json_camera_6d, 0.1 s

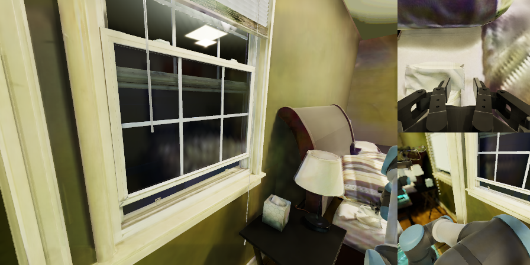R 1098 487 951, 40 73 56, 71 15 -69, 35. Camera 718, 0 -98 -20
{"arm": {"position": [1.098, 0.487, 0.951], "rotation": [0.585, -0.671, 0.456, 0.707, 0.146, -0.693], "gripper": 0.035}}

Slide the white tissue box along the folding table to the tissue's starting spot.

{"arm": {"position": [1.088, 0.462, 0.939], "rotation": [0.584, -0.671, 0.456, 0.707, 0.144, -0.693], "gripper": 0.035}}
